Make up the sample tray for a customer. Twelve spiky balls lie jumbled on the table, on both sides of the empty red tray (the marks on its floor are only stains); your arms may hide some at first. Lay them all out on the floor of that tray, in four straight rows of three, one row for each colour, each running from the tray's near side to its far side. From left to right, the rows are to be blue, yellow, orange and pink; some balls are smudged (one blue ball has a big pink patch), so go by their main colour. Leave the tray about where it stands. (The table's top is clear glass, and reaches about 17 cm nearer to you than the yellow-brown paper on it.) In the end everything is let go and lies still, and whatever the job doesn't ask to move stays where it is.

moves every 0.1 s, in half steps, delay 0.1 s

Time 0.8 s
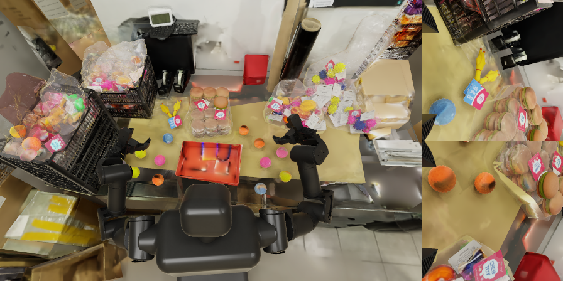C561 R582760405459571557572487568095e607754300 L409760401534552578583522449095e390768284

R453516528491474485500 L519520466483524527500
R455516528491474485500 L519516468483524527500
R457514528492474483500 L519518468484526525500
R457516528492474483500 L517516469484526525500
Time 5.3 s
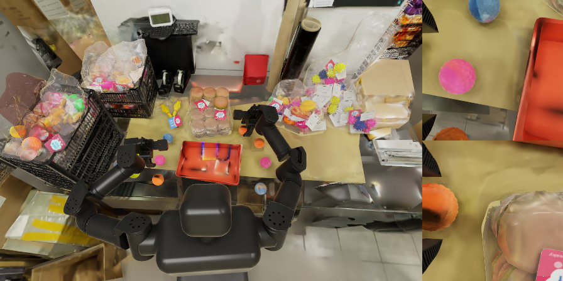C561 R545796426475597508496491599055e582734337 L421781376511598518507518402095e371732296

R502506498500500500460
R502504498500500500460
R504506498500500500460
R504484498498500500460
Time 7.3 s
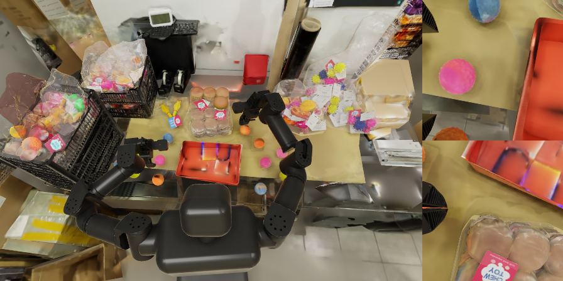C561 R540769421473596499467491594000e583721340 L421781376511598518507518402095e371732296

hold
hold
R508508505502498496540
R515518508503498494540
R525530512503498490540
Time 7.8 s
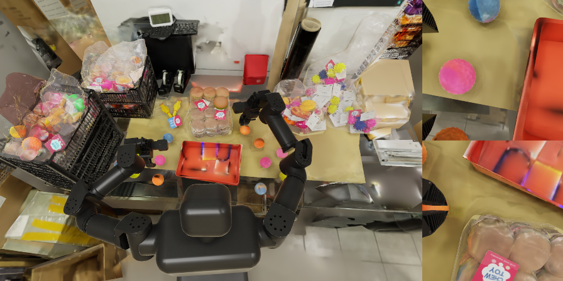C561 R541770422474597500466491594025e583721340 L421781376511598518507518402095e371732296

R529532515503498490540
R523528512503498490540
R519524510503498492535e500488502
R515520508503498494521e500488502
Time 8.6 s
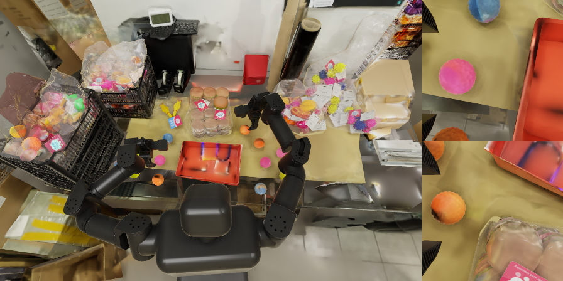C561 R547778425483598503463491592081e581720341 L421781376511598518507518402095e371732296

R510510503500500496500
R512512503500500496500
R508512503
R506508503
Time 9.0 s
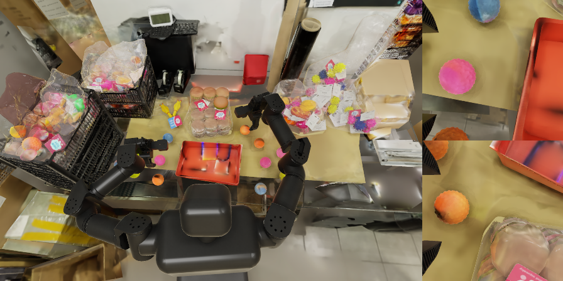C561 R549779426484599503462491592081e581720341 L421781376511598518507518402095e371732296

R504506500e502490500
R502506500e502490500
R506502501
hold
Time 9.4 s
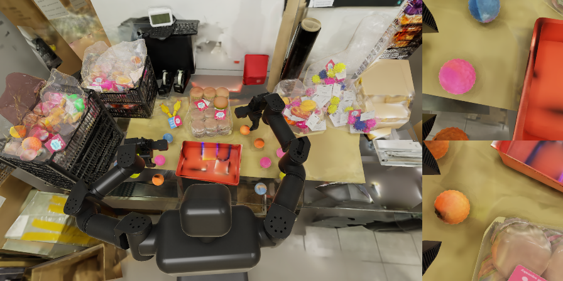C561 R549780426484599503462491592081e581719341 L421781376511598518507518402095e371732296

hold
hold
hold
hold
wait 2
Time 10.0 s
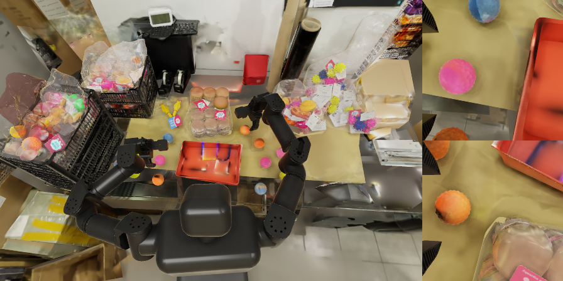C561 R549780426485599503462491592081e580720341 L421781376511598518507518402095e371732296

hold
R500520500
R500542502
R500564500
R496568500498500498500
R496560500
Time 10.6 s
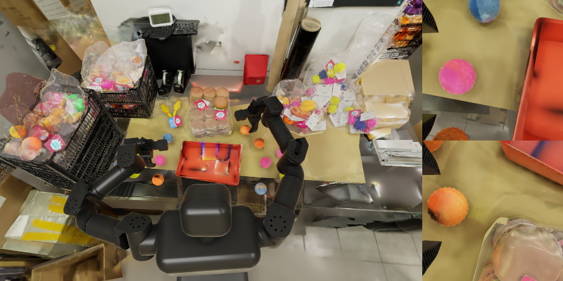C561 R549790427485599504462491592081e578723342 L421781376511598518507518402095e371732296

R494548499
R498532500500500498460
R498520498500500498460
R498510498500500500460
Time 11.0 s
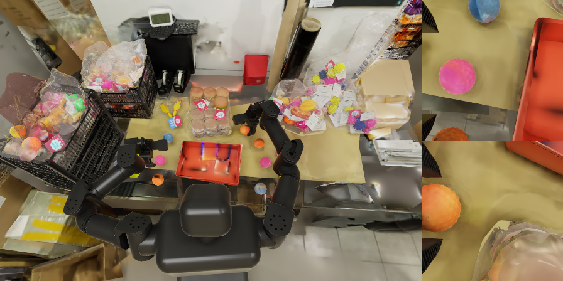C561 R548797427486599504462491592059e576726342 L421781376511598518507518402095e371732296

R498504498500500500460
R500502498500500500460
R500502500500498500460
R498482500500498500460
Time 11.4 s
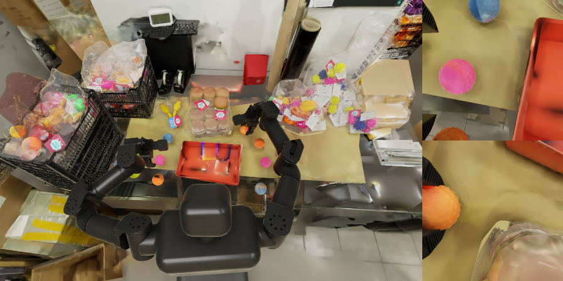C561 R548797427486599504462491592048e577725342 L421781376511598518507518402095e371732296

R500460500498500500460
R498424502500494500490
R498402504502488500490
R486388495502478502490
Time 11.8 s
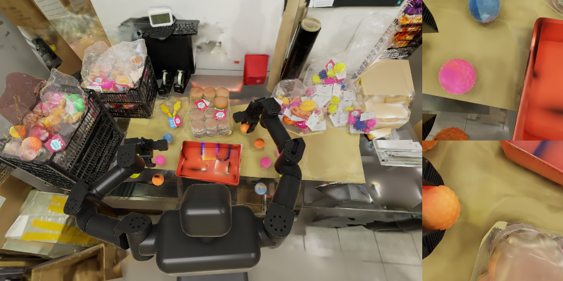C561 R548785426486599502458492590048e578721342 L421781376511598518507518402095e371732296

R477386486502472502490
R466414475504476500490
R455442466502480500490
R448470455500478500490
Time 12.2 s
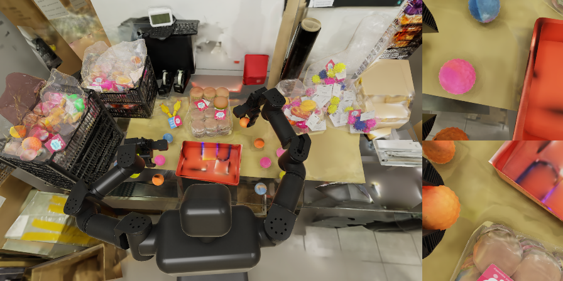C561 R542769421486599500444492582048e580715342 L421781376511598518507518402095e371732296

R446478457502478502490
R448488453500480502490
R446496451500480500490
R446500451500480500490e513484493
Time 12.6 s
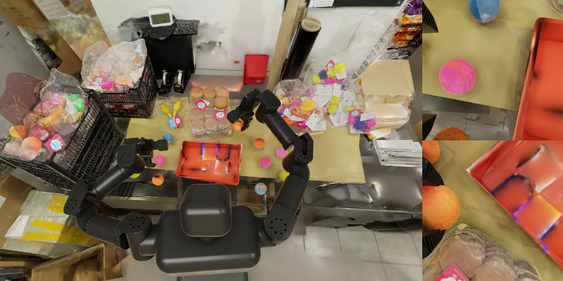C561 R530766410485599498431491572048e584714340 L421781376511598518507518402095e371732296

R446502451500480500490e511480495
R454506453500482498490
R450512453500480500490
R450518453500480500490
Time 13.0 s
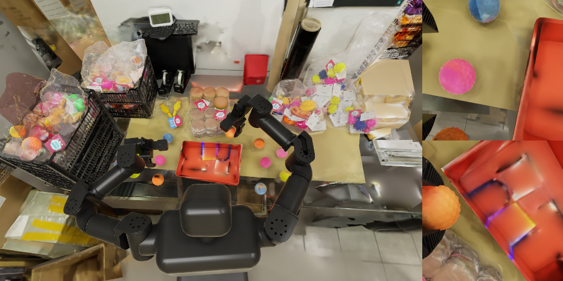C561 R521767402485599496423491564048e585713339 L421781376511598518507518402095e371732296

R450524453500480500490
R468516473500488500490
R474518477500490500490e496488502
R474520477500490500490e496486504
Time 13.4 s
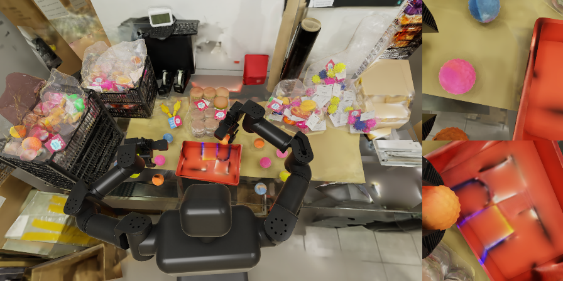C561 R514771396485599495418491556048e585714340 L421781376511598518507518402095e371732296

R474518473500488498490
R483510484500492500490
R485508487500492500490
R487512487500494500490
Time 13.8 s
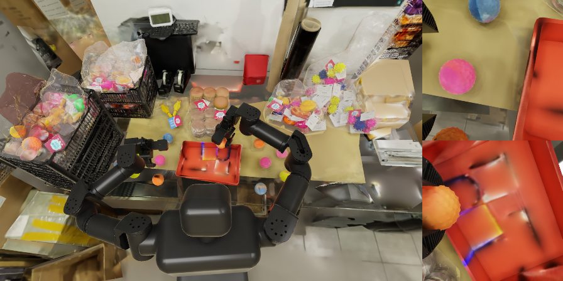C561 R510774392486599494415491551048e584713340 L421781376511598518507518402095e371732296

R485514487500494500490
R487512489500494498490
R489508491e494490503
R491506493502496500490e498488502
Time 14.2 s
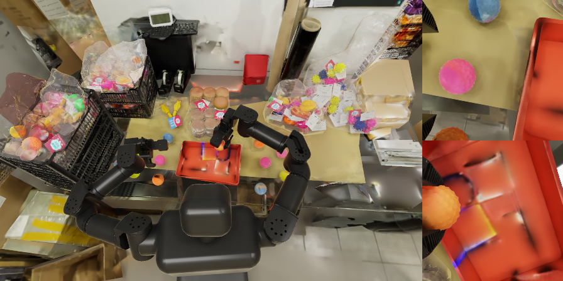C561 R508777389487599493413492548048e583713340 L421781376511598518507518402095e371732296

R494504495502496500490
R493504493
R493504493500496500490
R494504495
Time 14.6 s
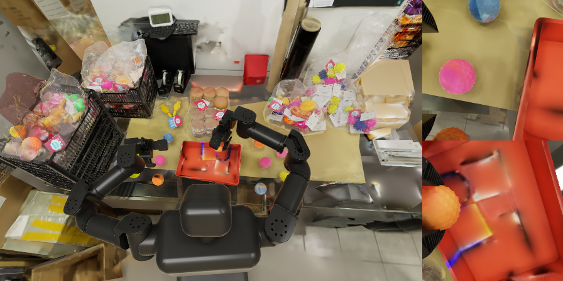C561 R506777388487599493412491547048e583713341 L421781376511598518507518402095e371732296

R498502498
hold
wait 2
R498522500 L508518499498502500487
R498546500 L514538497498502500487
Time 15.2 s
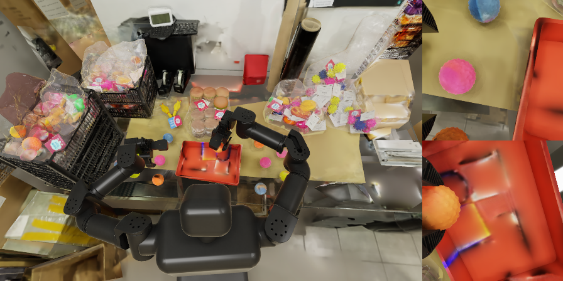C561 R506779388486599494412491546048e582714341 L422781376511598519507518402094e372733296

R500566498 L516558498498502500489
R500570500 L514564501498500500495
R500560498 L510558503
R502550498 L508548503
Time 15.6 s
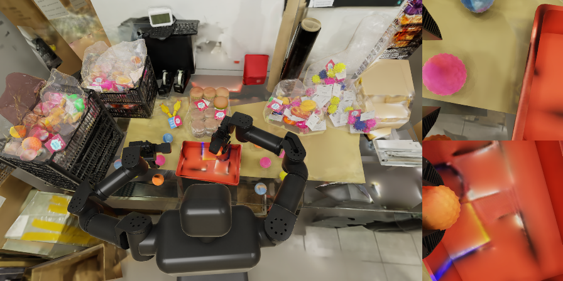C561 R506793388487599494412491546048e581718341 L424793377511598518507517402082e373737296

R500532500 L504532502500500500460
R500522500 L504522500500500500460
R500510500500500500517 L504512498498500500460
R500506500500500500517 L502506498498502500460
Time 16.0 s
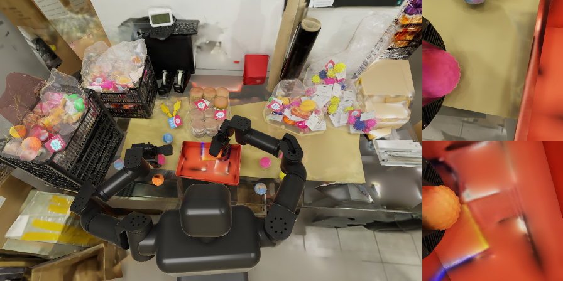C561 R506796388487599493412491546048e581720341 L425796378511598518507518402050e374738296

R500504500500500500515 L502506498498502500460
R500502500500500500506 L502508498498500500460
R502482502 L502486498498500500460
R504462502 L500466498500500500460
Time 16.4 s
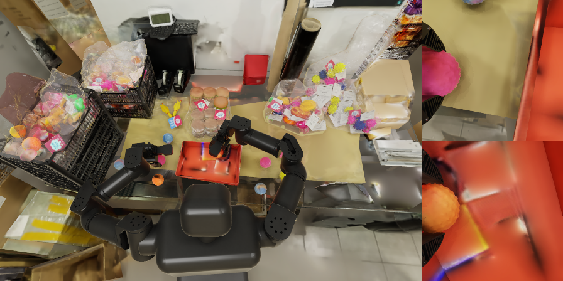C561 R506796388487599493412492546063e581720341 L425795377511598517506517402047e374738297

R508430505e512484497 L506432501502504500490
R512412505502498498500e512478497 L510410501500508500490
R526418504502496498519 L532412505502512500490
R540430504502496496519 L552426503504516498490
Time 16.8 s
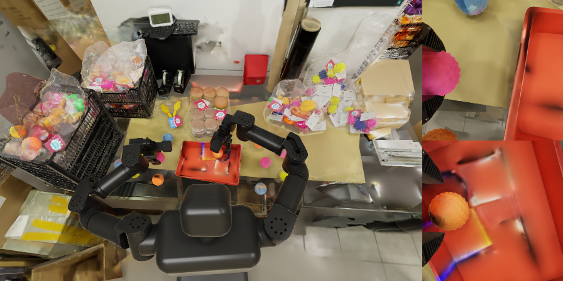C561 R509782388489599493411493544066e584716340 L427780377512598516502516401047e374734300

R554452503500498496516 L568454499502516498490
R554464503502496496507 L568472499502514500490e518478542
R562478502 L571486495500514500490e520476542
R562484502500496496500 L567488496502514500490
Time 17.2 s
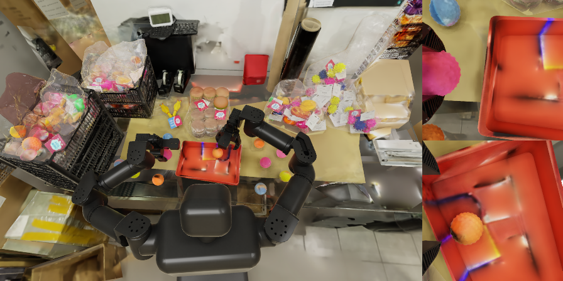C561 R521775388492599494409495542082e590712337 L441774376514598516492517402047e378732308

R564490500500496496500 L571496495500514500490
R562494500500498496500e530480481 L571500493500514500490
R566498500501498494500e528480481 L571498495500514500490e532482541
R566496502503498494500 L571498495500514500490e532474541
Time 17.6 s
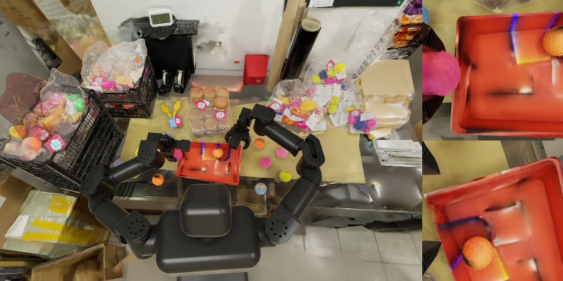C561 R533774388495600494408498539082e596711333 L455774375516598514482517403047e384730316

R568498503500498496500 L568496499502514502490
R568498501500498496500 L569500495500514502490
R566498500500498496500 L569500495500512500490
R566498502501498494500 L569500497500512500490
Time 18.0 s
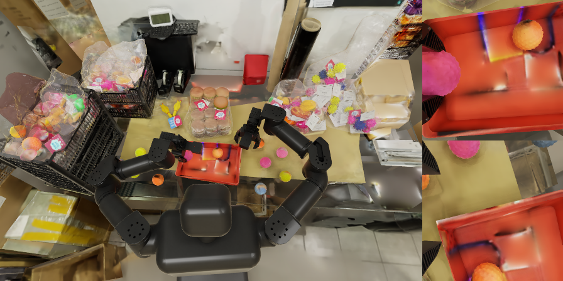C561 R547774388498600494407501537082e601709329 L469773374517598513473517405047e391727323

R566498502503498494500 L569500497500512500490e543478536
R566498502502498496500e518484482 L569500495500514500490e543474534
R568496501500498496500e516484483 L566496498502514500490
R568496501501498494500 L569498497500514500490
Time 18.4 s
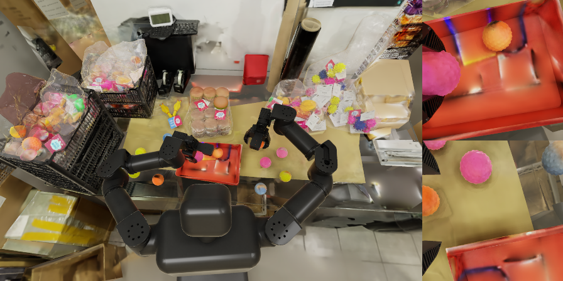C561 R560774388502600495406504535082e604708326 L483773373518598511465517408047e400725330

R566500500 L569500495500512500490
R566500502500498496500 L569500495500512500490
R568504503501498494500 L569502495500514500490
R566506500501498494500 L571502497500514500490e554484523
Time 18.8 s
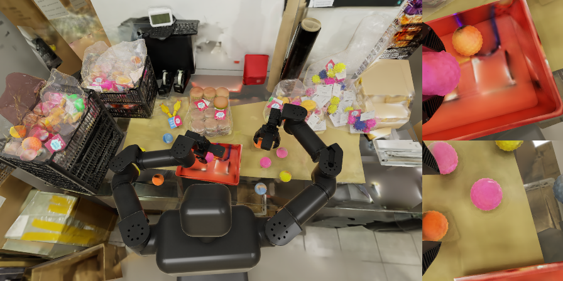C561 R573774388506600495406507533082e607708323 L497773372519598509456517412047e411724335

R566510500500498496500 L571506497500512500490e554484521
R566514500500498496500 L566504498502512502490
R540510500e502490496 L541504496500508502490
R534510499500500498500e502488496 L536504497500508500490
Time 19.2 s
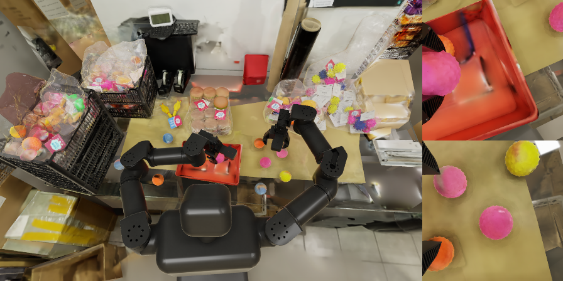C561 R584777388508600495405509531082e608708322 L509774371519598508449517415047e420723339

R538506502 L540506500500508500490
R540510500500500496500 L545508494500508500490
R524506500 L524506496
R518506500 L520506498500504500490
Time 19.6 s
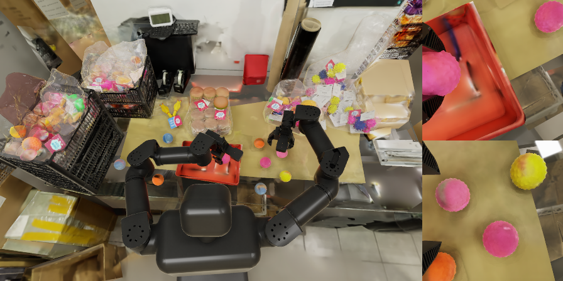C561 R591778388510599496405511530082e608707322 L515775370520598507446517418047e426723340

R520506500500498498500 L522508498500506500490
R520508500 L522508496
R514506499 L518506498
R512504501 L516504498500504500490
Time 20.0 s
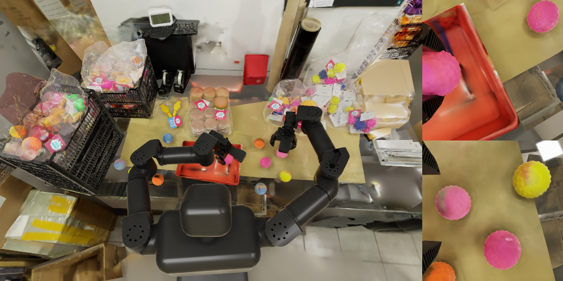C561 R594779388511599496405512529082e608708322 L519776370520598507444517419047e429723340

R510502501 L514504497
R510502501 L512506499
R508502501 L514506497
R510504501 L514504497500504500490
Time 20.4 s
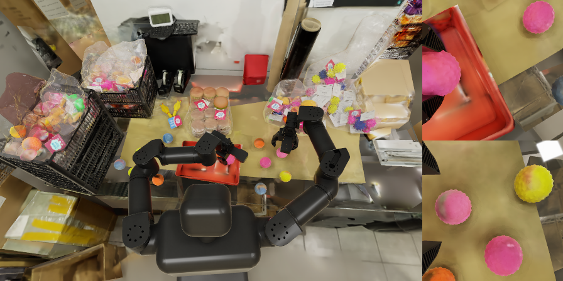C561 R596780388511599496405512529082e608708322 L521776370520598507443517420047e431723340

R506502501 L508504499e504492502
L504502500
hold
hold
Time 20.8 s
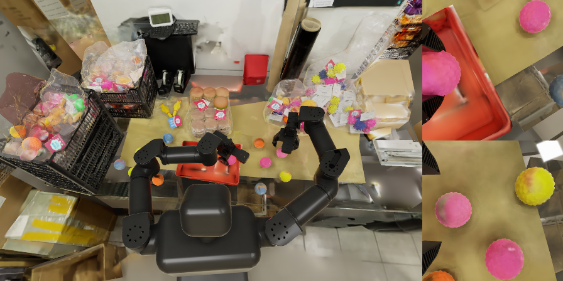C561 R597781388511599496405512529082e608709322 L522777370520598507442517421047e431723340

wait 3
R500520500500498498500 L500524498
R502540500 L500546498
R502556498 L498568496
R504558498 L496572500
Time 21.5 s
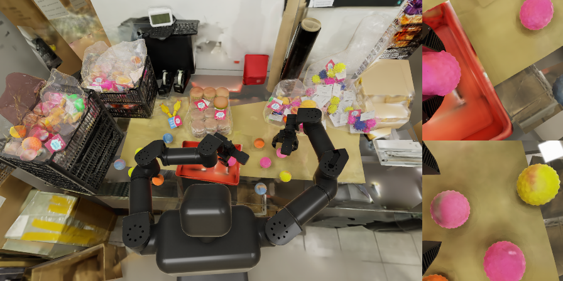C561 R598787388512599497405512528082e608710322 L523784370520598507441518421047e432726340

R504552496 L496566498
R504542498 L496554498
R502528500500500500460 L498536498
R502516500500502500460 L498524500
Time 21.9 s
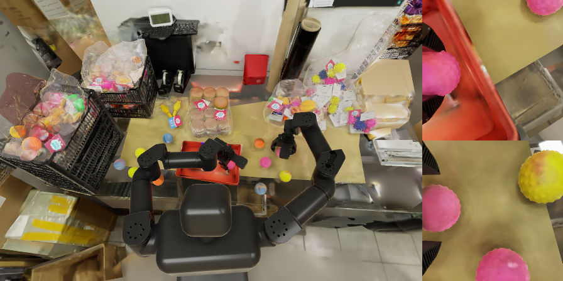C561 R598796388512599496405513528077e607713323 L523794370520598507441517421047e432731339

R500506500502502500460 L498512500500498500517
R500502500500500500460 L498508500500498500517
R500502500500500500460 L498508498498500500515
R500504500500500500460 L498504500498500500506
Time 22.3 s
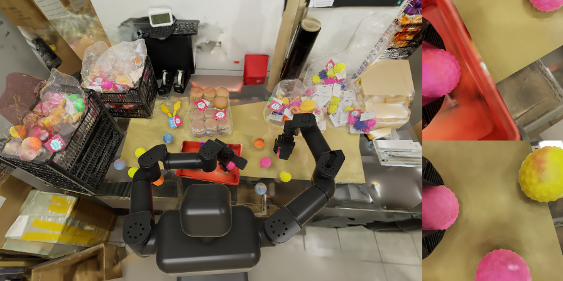C561 R598796388512599497405512529048e607713323 L523795370520598507441517421061e432731339

R500484500500500500460 L496482500
R500466500500500500460 L494460497
R498436500 L490428503502502500500
R496420498 L481410506502506502500
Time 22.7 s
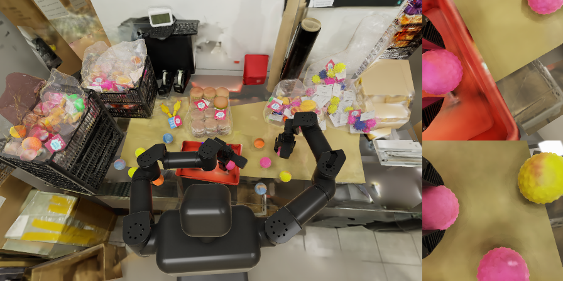C561 R598790387512599496405513529047e608711322 L521789369520598505441516421062e430728339

R477420492502496500490 L464418517504508504519
R459428484 L452436523503510506520
R450452479500494500490 L441458528503510506515
R450470479 L441470530504510504506
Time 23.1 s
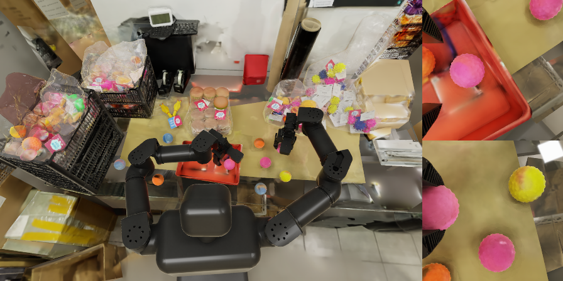C561 R591776385512599497404512527047e611707319 L513776373516598506435515426081e424720339

R446484477500496500490 L437484530502508504500
R444488475 L439490530501508506500
R444494475500494500490 L436494534501508506500
R444496475 L434498534501508506500
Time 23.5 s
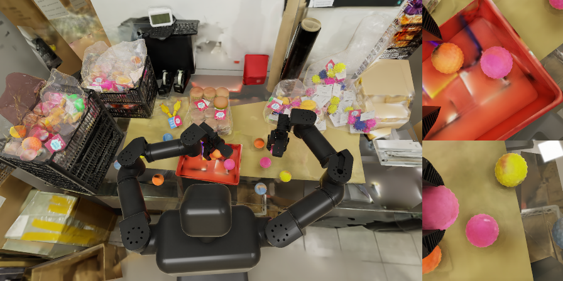C561 R581774380512599497404512525047e612706316 L501773379513599506429514431081e415717338

R444498475500496500490 L432500534501508506500
R444498473 L435500532501508506500
R444498473500496500490 L435498532501508506500
R444498475500494500490 L432500534501508506500e469480487
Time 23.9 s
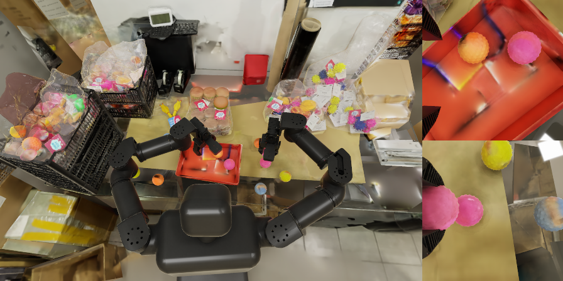C561 R569774375512599498403513523047e612706316 L488773385510599506424511436081e408715335

R442498476 L432500534503508506500e471480487
R440498474500496500490 L432498534503508506500
R442498474500494500490e489480511 L434498534502508504500
R442496474e487478513 L432498534501508506500
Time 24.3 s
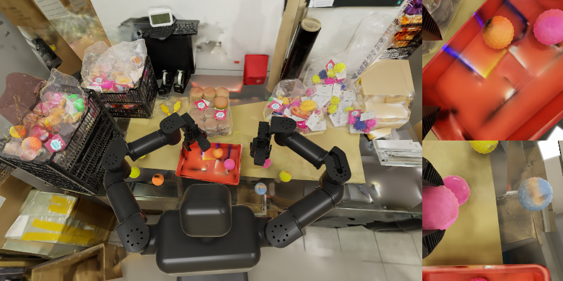C561 R558774370512599498403512520047e611704318 L475773391507600507419510442081e404713333

R446498475500496500490 L432500534501508506500
R444500473 L435500532501508506500
R444500475500496500490 L432500534501506506500
R442500474500494500490 L432500534501508506500
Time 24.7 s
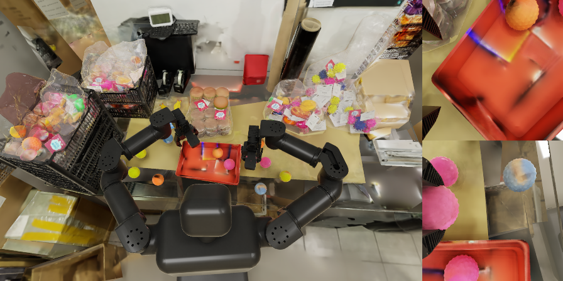C561 R547774365512599498403513518047e608702321 L463773397503600508415507447081e401712332

R442502474 L432504534501508506500
R442504474500496500490 L430506533503506506500
R442506472500494500490e472482523 L433510532503508506500
R442506472e469480525 L435512530501508506500
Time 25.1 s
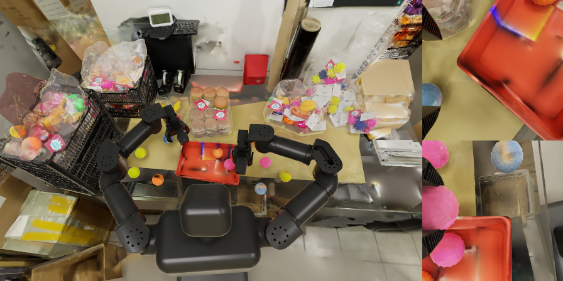C561 R535774360512599499402512515047e603700326 L450775403500600509412504453081e401712332

R452506475 L441514528502506504500
R460508480498496500490 L453514526502506504500
R466506483 L460514518500506504500
R481504490 L479508510
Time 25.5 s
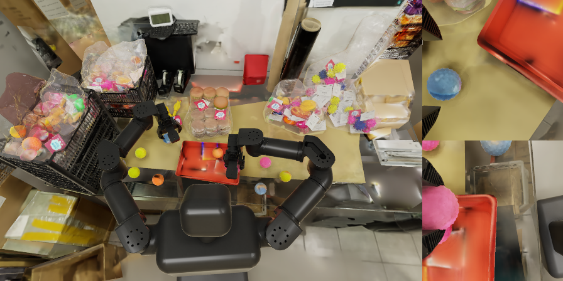C561 R526776357512599499402512514047e598698330 L440777408497599510409502458081e402712332

R483502490 L481508508
R483504490 L483510508500502502500
R481504490e485484507 L481512506500502504500
R485504492e487482505 L485510505
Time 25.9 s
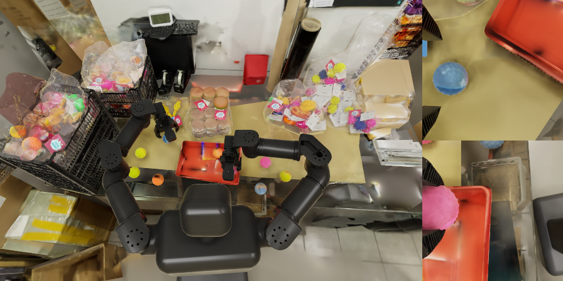C561 R523777355512599498402512513047e596698331 L436778410496599510409501459081e404712333

R492502495502498500490 L487508505500502500500
R493502493 L487508505500502500500
R492502495 L490508503500502502500
R490502497 L492508503
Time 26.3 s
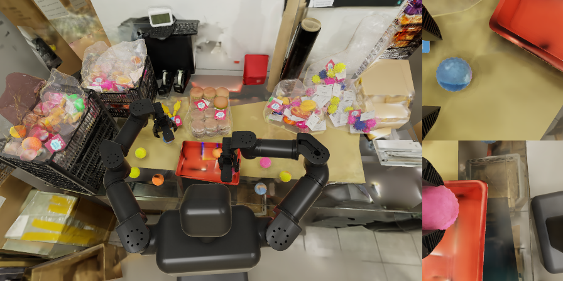C561 R521777354512599499401512513047e595696332 L434779411496599511408501460081e405712334

R490502495 L490508503500502502500
R494502495 L492506501
L498504500
Re494490501 L500504498
